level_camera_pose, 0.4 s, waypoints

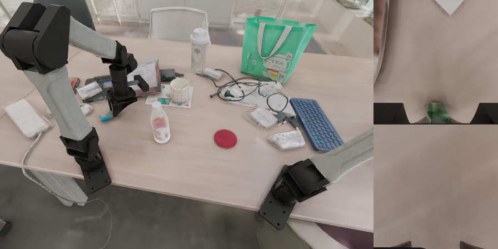R 716 501 318, 10 97 21, 78 6 -62, 72. L -305 521 498, -14 98 -10, 57 -1 -82, 26. Camera 542, 0 77 64, 100 0 0
R679625329510597521578506438072 L424630375486598490557499418026

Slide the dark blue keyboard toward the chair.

R666616341513597520580502439073 L438613381514599509564498424015
